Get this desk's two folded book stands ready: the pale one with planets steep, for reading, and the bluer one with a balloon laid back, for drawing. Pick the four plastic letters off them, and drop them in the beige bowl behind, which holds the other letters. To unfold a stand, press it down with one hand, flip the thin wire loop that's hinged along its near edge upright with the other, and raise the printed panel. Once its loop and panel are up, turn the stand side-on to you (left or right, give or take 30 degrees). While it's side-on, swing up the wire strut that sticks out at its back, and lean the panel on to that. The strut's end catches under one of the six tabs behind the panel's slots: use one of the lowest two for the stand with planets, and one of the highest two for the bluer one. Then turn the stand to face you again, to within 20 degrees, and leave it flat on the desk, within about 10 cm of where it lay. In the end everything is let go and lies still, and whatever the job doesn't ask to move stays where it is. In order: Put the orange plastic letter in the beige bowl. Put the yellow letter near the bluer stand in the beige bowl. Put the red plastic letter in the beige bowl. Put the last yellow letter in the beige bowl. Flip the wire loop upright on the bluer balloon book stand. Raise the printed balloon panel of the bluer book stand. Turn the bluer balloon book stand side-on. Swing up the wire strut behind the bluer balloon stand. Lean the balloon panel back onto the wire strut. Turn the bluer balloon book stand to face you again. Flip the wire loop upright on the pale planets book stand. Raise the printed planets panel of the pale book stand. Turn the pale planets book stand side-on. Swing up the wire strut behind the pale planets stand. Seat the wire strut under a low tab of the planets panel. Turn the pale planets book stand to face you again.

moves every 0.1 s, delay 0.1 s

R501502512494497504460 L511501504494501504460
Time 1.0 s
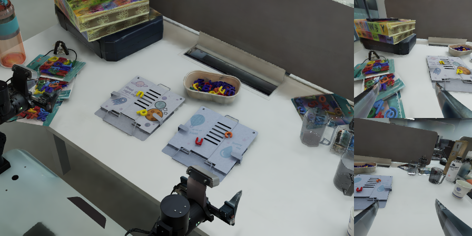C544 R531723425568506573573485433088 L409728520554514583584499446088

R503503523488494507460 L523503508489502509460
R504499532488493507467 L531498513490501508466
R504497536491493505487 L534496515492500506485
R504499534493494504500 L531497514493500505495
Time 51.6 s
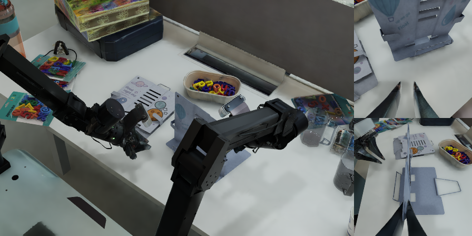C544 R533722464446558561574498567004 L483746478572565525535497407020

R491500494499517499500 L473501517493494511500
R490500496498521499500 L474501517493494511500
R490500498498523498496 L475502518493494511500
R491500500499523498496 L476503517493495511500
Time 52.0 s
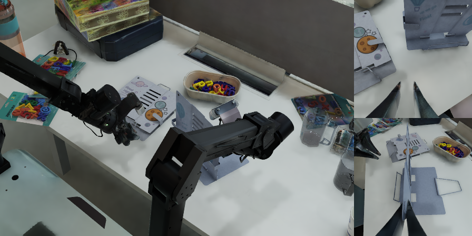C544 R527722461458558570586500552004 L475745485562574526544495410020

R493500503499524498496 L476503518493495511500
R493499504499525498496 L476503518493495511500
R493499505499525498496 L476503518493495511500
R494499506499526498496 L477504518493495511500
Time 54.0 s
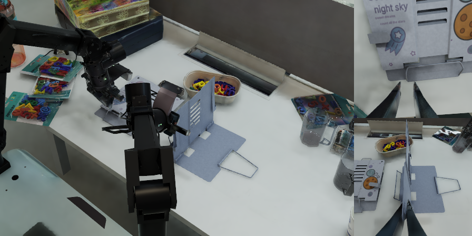C544 R502722479551560562579496438004 L451752522511599509573498432020

R502499505501511499496 L495504498497499503500
R502499505501510499496 L495503496498500503500
R501499505501510499496 L495503496498500502500
R501499503501508498496 L495504496498500502500
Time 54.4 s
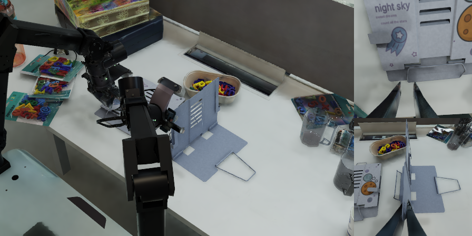C544 R501722482558560555571496430004 L450752522510599508574498433020

R502499501501505498520 L496504496498500502500
R503499500501503499520 L497502497
R503498500501502499515 L498502498
R504495501502502498500 L499501499
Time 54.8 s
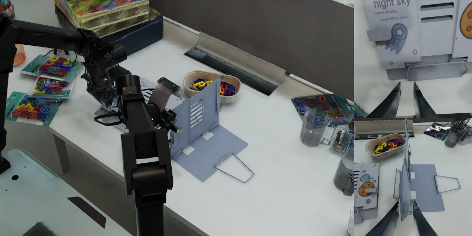C544 R501724482559561553569495428023 L449753521508599507574498433020

R504494501502502498500
R504494501502502498500
R503495501502502498500
R502496501
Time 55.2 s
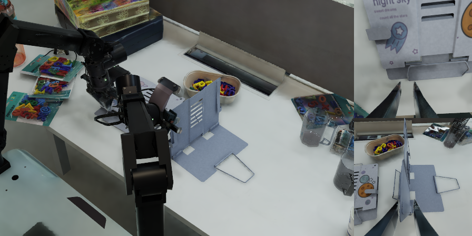C544 R501723482560560552568495427023 L449753521508599507574498433020

R501498501
hold
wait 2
R489498489
R478496478
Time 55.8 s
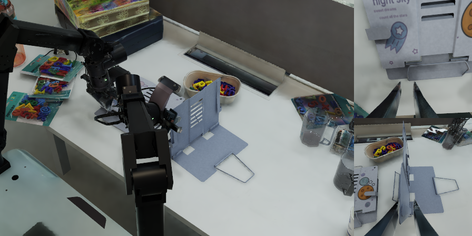C544 R501722482561559553568495426023 L449753521508599507574498433020

R482497479
R505501478498500502492
R522505474496500504492
R527505471495499506495
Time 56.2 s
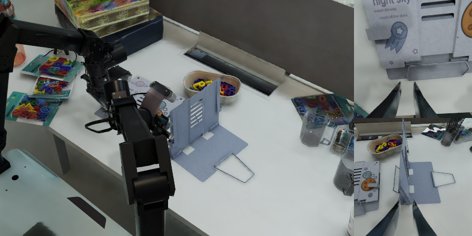C544 R500721473560560552567496426016 L449753521508599507574498433020

R527509475494498506500
R527513478493497507500
R528513480493497507500
R528513484494497507500
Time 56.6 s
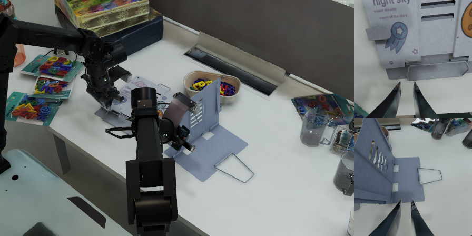C544 R512724464556568547567497426016 L449753521508599507574498433020

R529515488495497506500
R529517490495496506500
R530517493495496507500
R530517495495496507500
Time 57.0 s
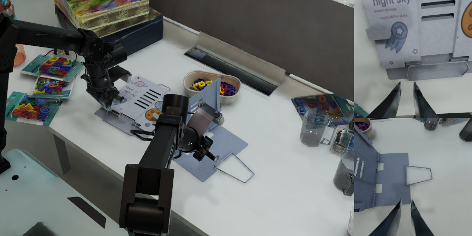C544 R524729460552574543567497426016 L449753521508599507574498433020

R529519497495496507500
R528520500496496507500
R529520502496496507500
R529520503496496506500
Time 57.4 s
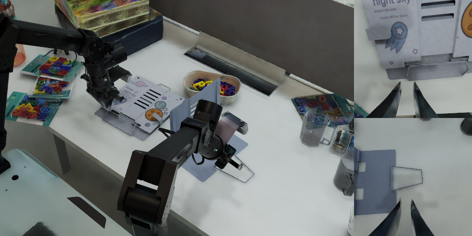C544 R537736458545581538567497426016 L449753521508599507574498433020

R526522504496496506500
R522521505497496506500
R518519505498496506500
R514515505499497505500
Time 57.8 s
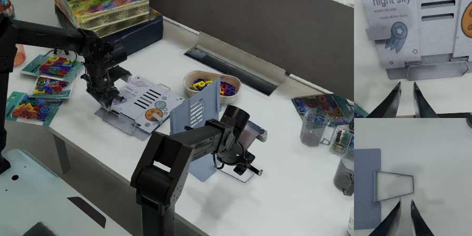C544 R548744458539586533568497427016 L449753521508599507574498433020

R508510504499497503500
R504509504499497503500
R502509503499498504500
R501510502499498504500
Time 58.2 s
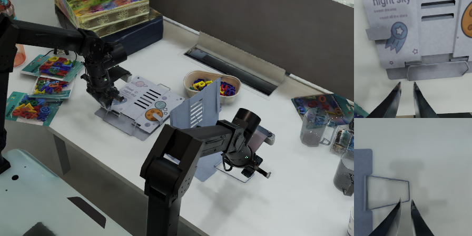C544 R552749459536588531569497428016 L449753521508599507574498433020

R500509502499498504500
R500508502499498504500
R499508501499498504500
R499509501499498504500
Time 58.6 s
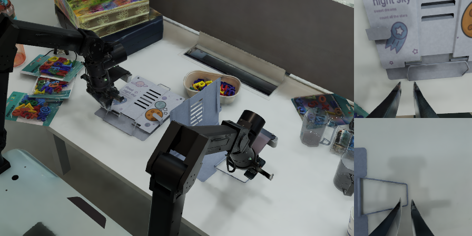C544 R554752460533589530569498428016 L449753521508599507574498433020

R499508501499498504500
R498504501500498503500
R496502500
R496501500
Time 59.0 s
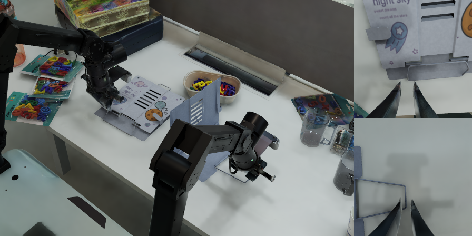C544 R555754460532590529570498428016 L449753521508599507574498433020

R496501500
R496501500
R497501500
R498500500
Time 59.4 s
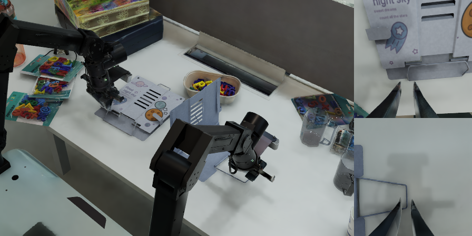C544 R554754460531591529570499429016 L449753521508599507574498433020

hold
hold
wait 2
R500509500495500505500
R499519501490500510500
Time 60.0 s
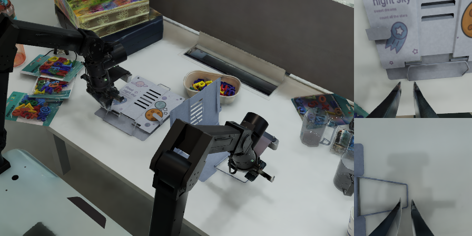C544 R554754460529592528571500429016 L449753521508599507574498433020

R499523500489500510500
R497520498491500508500
R499512498495500504500
R500509499
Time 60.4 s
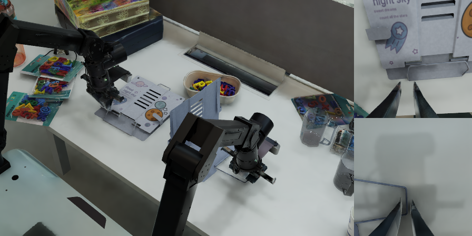C544 R554760460520596519571499429016 L449753521508599507574498433020

R500507499499500501495
R500506500499500501495
R499506500499500501495
R498506500499500501495
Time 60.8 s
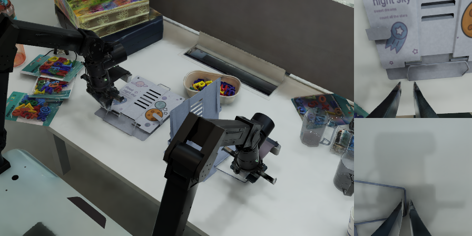C544 R554761460520596518571499429010 L449753521508599507574498433020

R498506500499500501495
R498506500499500501495
R497506499499500501495
R497505499
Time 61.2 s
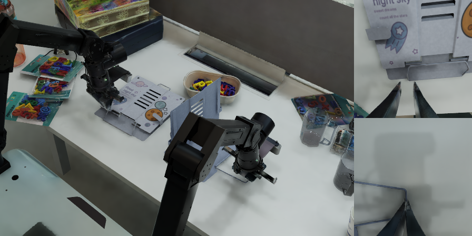C544 R555761461520596518571499429002 L449753521508599507574498433020

R498505499
R498505499
R498496500499500501508
R499487501
R497477502
R496468503
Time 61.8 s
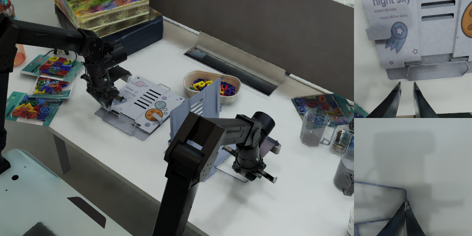C544 R554759461519597516570498429002 L449753521508599507574498433020

R492463507
R490460510
R492472508
R496485503
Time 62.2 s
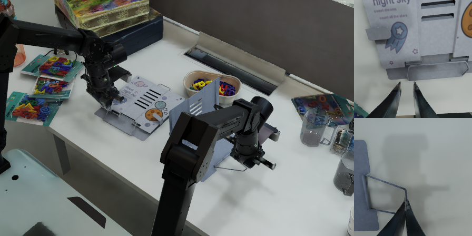C544 R551748463519597516571498430002 L449753521508599507574498433020

R499492500
R500493500
R500493500
R500493500
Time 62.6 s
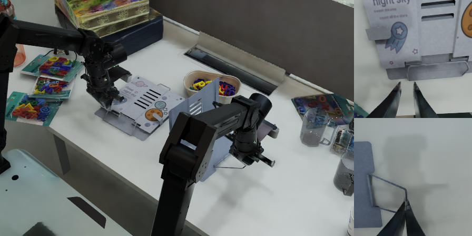C544 R551748463518597516571498430002 L449753521508599507574498433020

R500494501
R501495501
R502496501
R502498501
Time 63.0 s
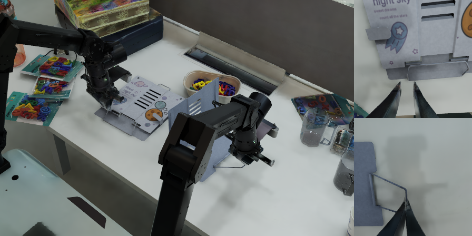C544 R551747463518597516571499430002 L449753521508599507574498433020

R502499501
R502499501
hold
hold
hold
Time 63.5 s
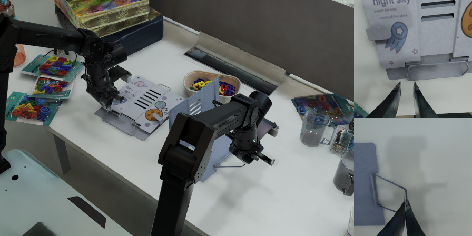C544 R551746464518597517571499430002 L449753521508599507574498433020

hold
R501515502500500500514
R501530504500500500513
R500528503500500500508
R495511503504494496500
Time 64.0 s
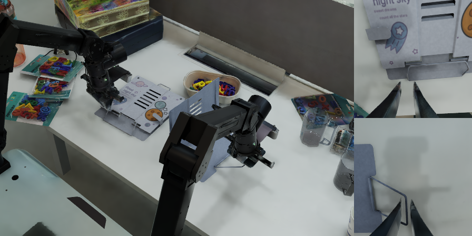C544 R551753465519597518571499430014 L449753521508599507574498433020

R492494506509489492500
R486482512513486490505
R482477517514485489505
R475475521515484490505
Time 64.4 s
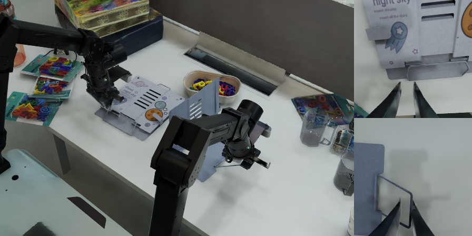C544 R548749466526591531578499438017 L449753521508599507574498433020

R471475522515484491500
R468480523515484493500
R467484522515485493500
R477492515510490496500
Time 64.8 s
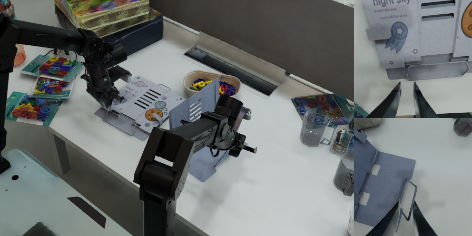C544 R536739474528578555590500456021 L449753521508599507574498433020

R480495514511490496500
R479498514514488495500
R477498513517484495506
R481497511518483495506
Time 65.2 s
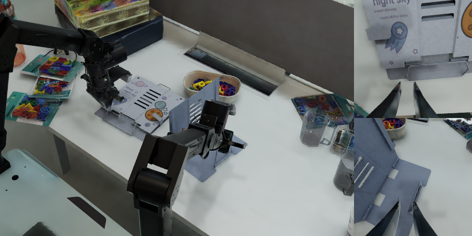C544 R529738478523567570595500468023 L449753521508599507574498433020

R490495503519484496506
R497494497519484496500
R498486486513489497500
R496480476506494498500
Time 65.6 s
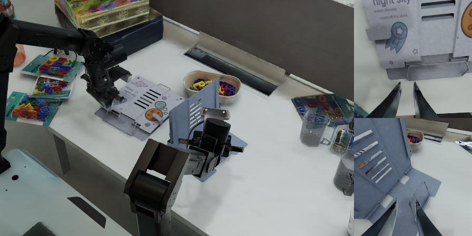C544 R527737476514552584598502483028 L449753521508599507574498433020

R484478476502503499500
R474486478499510499500
R477495485498511500500
R478496491498514500500
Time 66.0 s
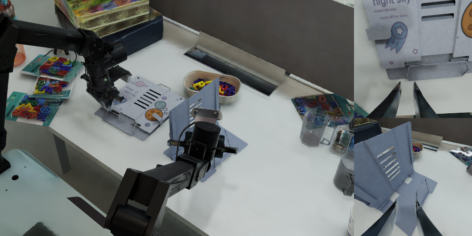C544 R521727468519546586598498479028 L449753521508599507574498433020

R473497495498516499500
R474496497499514499500
R476497499499516499500
R473495503499517499500
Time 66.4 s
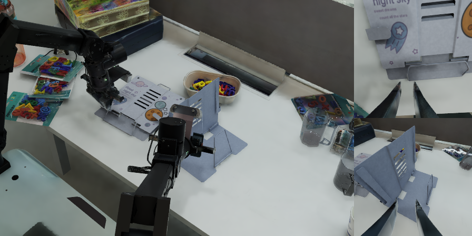C544 R509724467536546581592495462028 L449753521508599507574498433020

R476495504499515499500
R481498506499515498500
R483499508499514498500
R483499508499512498500
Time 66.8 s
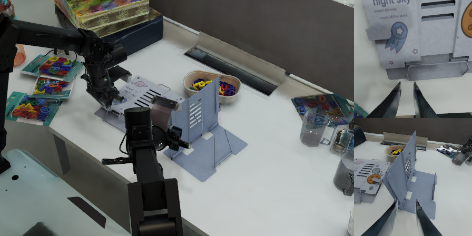C544 R500721470548545575586493450028 L449753521508599507574498433020

R487499506500511498500
R492501503499508499500
R496503503499507499500
R497503504499508498500
